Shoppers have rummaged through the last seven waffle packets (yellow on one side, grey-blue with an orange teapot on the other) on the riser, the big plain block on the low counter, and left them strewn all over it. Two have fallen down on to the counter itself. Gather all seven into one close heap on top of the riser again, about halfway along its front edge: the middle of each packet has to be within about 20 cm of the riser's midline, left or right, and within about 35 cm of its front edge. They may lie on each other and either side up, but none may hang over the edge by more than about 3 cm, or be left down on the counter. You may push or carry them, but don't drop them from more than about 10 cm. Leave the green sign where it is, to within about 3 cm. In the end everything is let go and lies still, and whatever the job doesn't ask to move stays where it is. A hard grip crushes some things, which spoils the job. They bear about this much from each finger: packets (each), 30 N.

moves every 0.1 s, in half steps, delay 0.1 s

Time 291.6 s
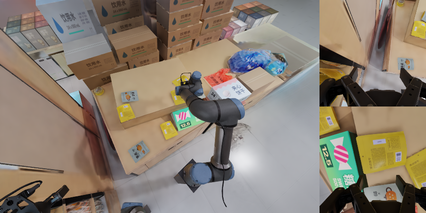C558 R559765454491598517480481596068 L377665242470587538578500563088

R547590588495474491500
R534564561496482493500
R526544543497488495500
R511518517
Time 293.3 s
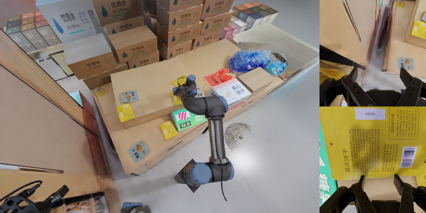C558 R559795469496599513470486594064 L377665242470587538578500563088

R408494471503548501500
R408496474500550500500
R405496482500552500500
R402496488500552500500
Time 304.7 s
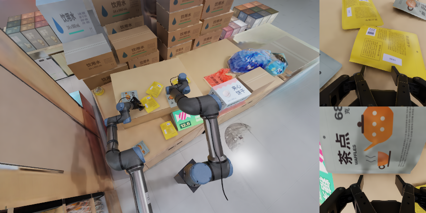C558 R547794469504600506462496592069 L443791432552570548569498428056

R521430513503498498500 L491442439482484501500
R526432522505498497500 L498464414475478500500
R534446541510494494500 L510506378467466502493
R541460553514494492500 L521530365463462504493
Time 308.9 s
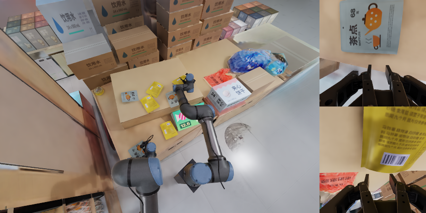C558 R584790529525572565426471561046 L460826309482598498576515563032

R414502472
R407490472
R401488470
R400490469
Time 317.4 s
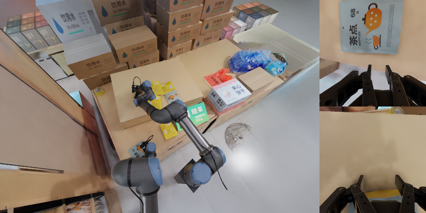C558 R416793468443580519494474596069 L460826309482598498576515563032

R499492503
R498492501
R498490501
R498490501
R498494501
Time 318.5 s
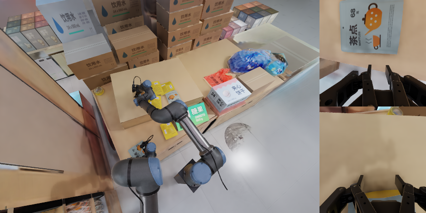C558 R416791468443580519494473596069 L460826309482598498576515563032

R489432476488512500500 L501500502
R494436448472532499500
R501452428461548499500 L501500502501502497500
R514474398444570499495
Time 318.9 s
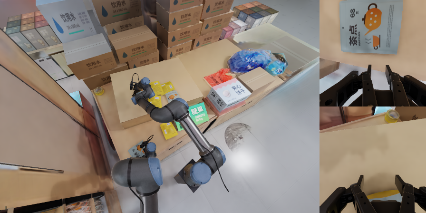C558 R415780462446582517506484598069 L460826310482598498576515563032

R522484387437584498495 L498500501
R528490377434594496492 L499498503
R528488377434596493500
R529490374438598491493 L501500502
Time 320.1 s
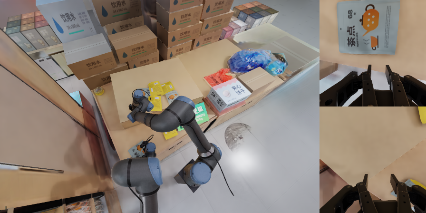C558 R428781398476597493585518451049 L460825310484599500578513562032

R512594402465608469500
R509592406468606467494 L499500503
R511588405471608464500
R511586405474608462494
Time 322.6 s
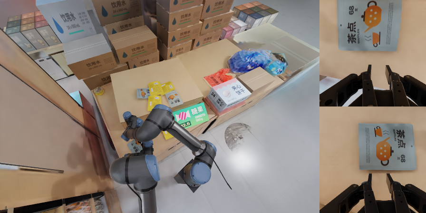C558 R426825361512596473420493440033 L456826324486599505576507565032

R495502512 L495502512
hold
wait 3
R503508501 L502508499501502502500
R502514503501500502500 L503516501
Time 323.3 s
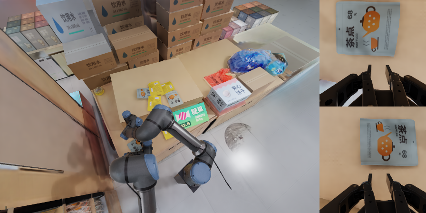C558 R425826364512596474420494440033 L455826327487599506575506566032

R502530503 L503532501
R503542505504502503500 L504544503504502503500
R507550501 L500554504
R506550499 L497554506
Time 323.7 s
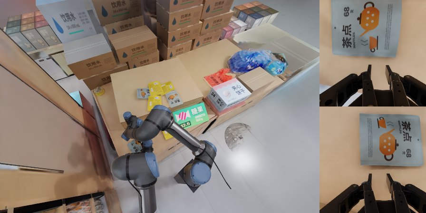C558 R425831364511596475420494440033 L455832327486599508576506565032

R512540489 L492542514
R514530483 L486530517
R516514480 L484514520
R516510480 L484508520
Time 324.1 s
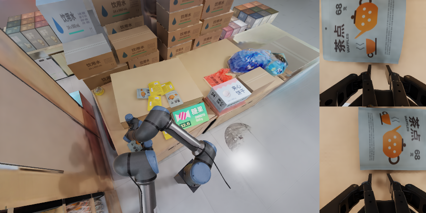C558 R428838362511596476420494440033 L454839329485599509576506565032

R512504484 L486502517
R507500487 L490500515
R504500491 L491498509
R505500493 L493498508
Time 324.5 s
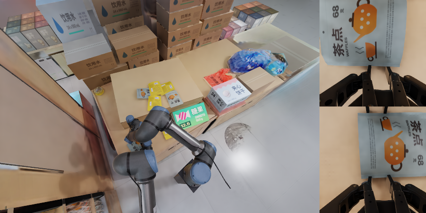C558 R429839360510597477420494440033 L452840331486599508576506564032

R505500493 L493496508
R505500493 L493496508
R505500493 L493496508
R505500493 L493496508
R505500493 L493496508
R505502493 L493496508
R506486494 L494478510
R509470495500502500500 L496462509504502503500
R522436502500510500500 L500428509505508504500
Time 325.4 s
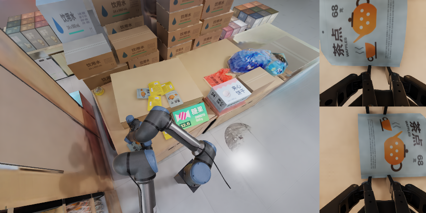C558 R429838360510597477420494440033 L452840331486599507576506564032

R530414509501516502500 L506406510507516505500
R549402518503526501500 L513396516511526508500
R559408524505532502500 L520404519514532508500
R570418532505538502500 L522414527518536508500
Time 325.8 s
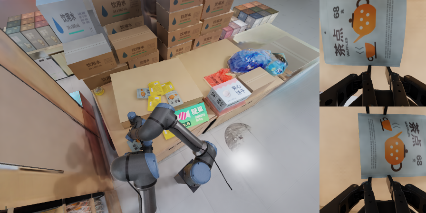C558 R435823363506597478414494450033 L454825331484598512583506555032

R571424536505538502500 L520420532517538506500
R569428542505538502500 L518424540519540505500
R567428547507540501500 L517426548517540506500
R565430555507540501500 L516426557518538504500
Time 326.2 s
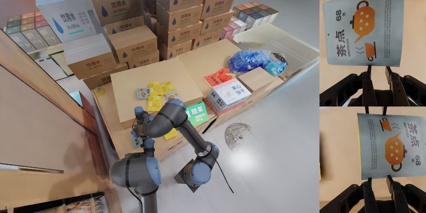C558 R447809371499598482404494472033 L458813335485596525594506534032

R564430558507540501500 L514426563518538504500
R563430559507538501500 L513426568519540501500
R563428556507538501500 L511426569519540501500
R563428556506538499500 L512426571520538498500
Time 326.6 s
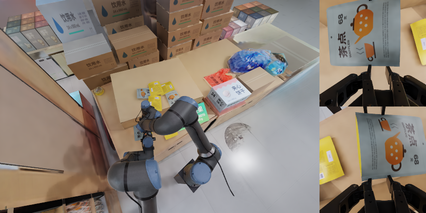C558 R458796382495599487400494496033 L461802345492593537599505510032

R562428555506540499500 L513424573521538500500
R561430553508540498500 L514424575520538498500
R560430551508540498500 L513424577520540498500
R561430548507538496500 L515424576518540495500
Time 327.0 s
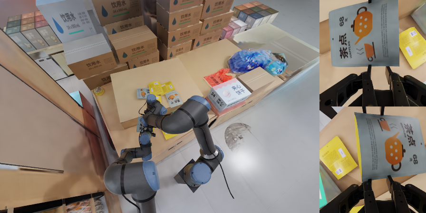C558 R470783393493600494402494521033 L464790357503588547599504485032

R560430547505538497500 L516422578518540495500
R558430546505538497500 L518422577518538495500
R556434542505536497500 L517424575518536495500
R540450530503528496500 L514440558515526494500
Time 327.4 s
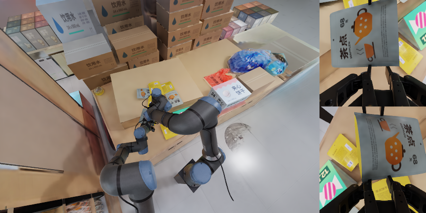C558 R481770402495600501410495544033 L467779369519583552592503462032

R527466519502518499500 L510454543511520496500
R509486504500508500500 L505474522506508499500
R503494498 L502482512
R499500494 L503490505
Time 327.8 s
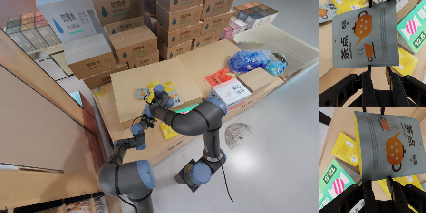C558 R486764406496600503416495553033 L468774375526580553588503452033

R500500496 L503490505
R498500497 L503488505
R498500497 L503488505
R497500495 L503488505
R497500495 L503488505
R497500495 L503488505
R498500497 L503488505
R498500497 L503488505
R497500495 L503488505
R496500509 L501488518
R494500522 L500490532
R491500558 L494490567
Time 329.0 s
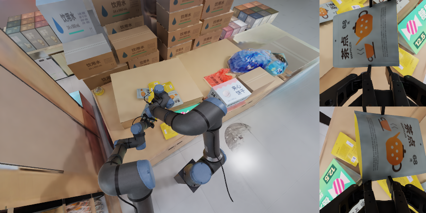C558 R486764407496600503416495553033 L468773376526580554588503453033

R487502580 L491494590
R483502613 L487492621
R479504624 L487494633
R478502633 L486492643
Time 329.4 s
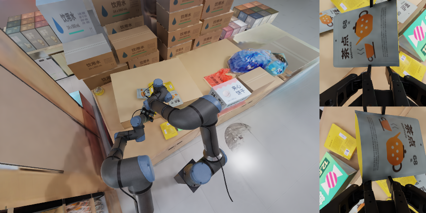C558 R483764424496600503416495553033 L466773393526580554588503452033

R477502632 L485494641
R477504632 L485494639
R477506632 L485496639
R481514614 L489504620
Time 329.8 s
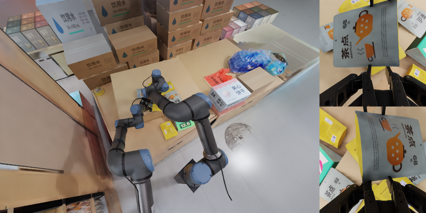C558 R480764450496600503416495553033 L462773419526580554588503453033

R484522596 L491514603
R488540557 L497532565
R492552534 L499542544
R495556507 L504548516
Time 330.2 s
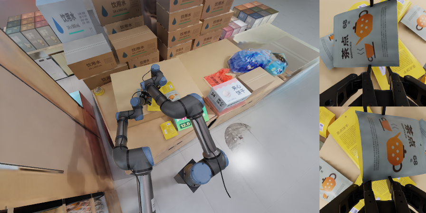C558 R478768466496600503416495553033 L460778435526580554588503453033

R497550502 L504540507
R499534498 L502524495
R501522502 L499516489
R504506507 L493506483
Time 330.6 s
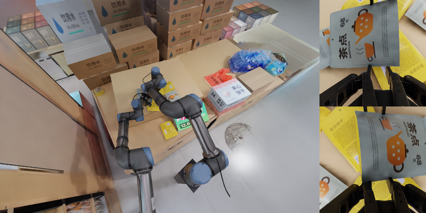C558 R478776467496600503416495553033 L460785436526580554588503452033

R508498514 L486496483
R507496512 L487494484
R505498509 L491492489
R502498503 L497492495
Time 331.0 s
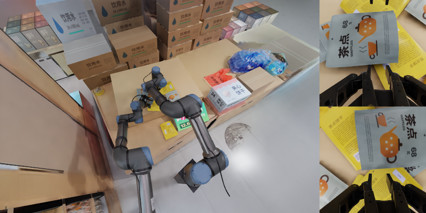C558 R479777469496600503415495553033 L458787433526580554588503452033

L498492501
L499492503
L499492503
hold
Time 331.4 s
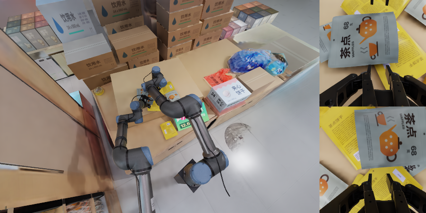C558 R479776469496600503415495553033 L457786432526580554588504452033

L499492503
L499494503
L501496502
L500498500
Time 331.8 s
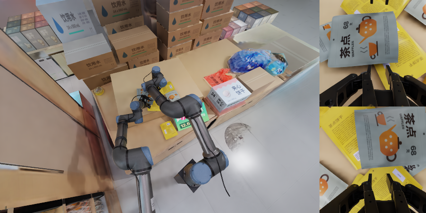C558 R479776469496600503415495553033 L457786432526580554588504452033

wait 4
R500484500 L498490497
R500470500 L496478493
R513454482501504497500 L496466477498504501500
R523444467501506497500 L500460463497506504500
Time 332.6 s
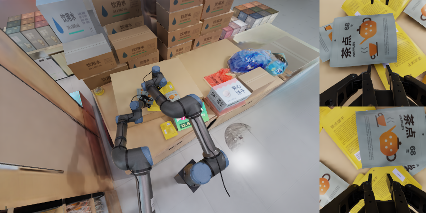C558 R479774469496600502416496553033 L457783431526580554588504452033

R547464428503512494500 L511474437495512507500
R560486407503516494500 L521490422492516511500
R579514378506522490500 L536516404489522513500
R585526373506524490500 L543530401488526516500
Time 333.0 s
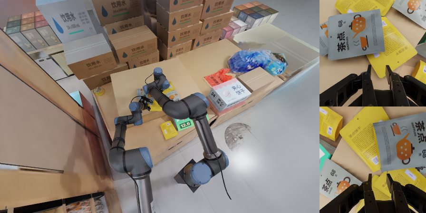C558 R488770455500600503420498560033 L459780420526583549583506445033

R586544367506524490500 L543550401488528516500
R586550374506524490500 L540558407487528514500
R579572387508524489500 L537574418486528512500
R576586398509524491500 L533584424486528512500
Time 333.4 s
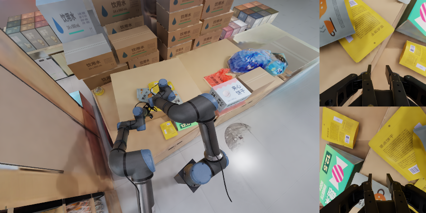C558 R504779432508600506430501571033 L466789402526589537572508431033

R568610412509522491500 L530596431488530511500
R567620419509522491500 L530608426485530510500
R565634423508522489500 L529610429485530510500
R566636422509524491500 L529608429484530509500
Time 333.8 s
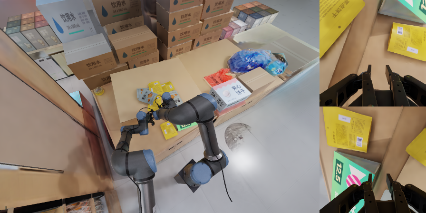C558 R517799416515598510441501581033 L472805389525593525557507418033

R560622430507522492500 L527598437488526507500
R555608438508520493500 L524590441489524504500
R537574456506512494500 L518566458491516505500
R525552468504508495500 L513546470492512502500
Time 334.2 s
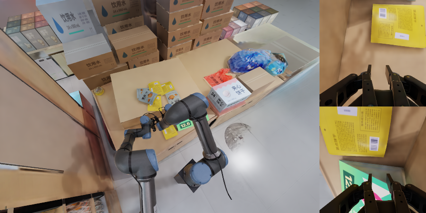C558 R527820404521597512452500588033 L476821379524596514543503410033

R511520487 L507524484497506502500
R505510493 L504514491
L503506496
L503506496
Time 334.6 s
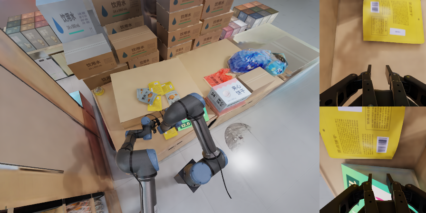C558 R530825401523597512454499589033 L477825376524596512540501408033

L503506496
L501504497
hold
hold
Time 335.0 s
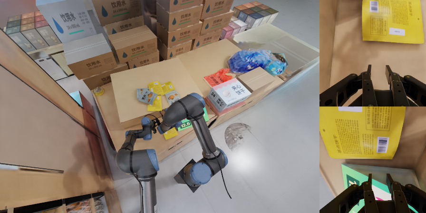C558 R530825401523597513454499589033 L477826376524596511540501408033

hold
R500502500 L502504499
R497506499 L502506499501500497500
R496520497 L503516501
R494530497501500502500 L503522501504500495500
R496542497 L501536502
R496548497 L501540502
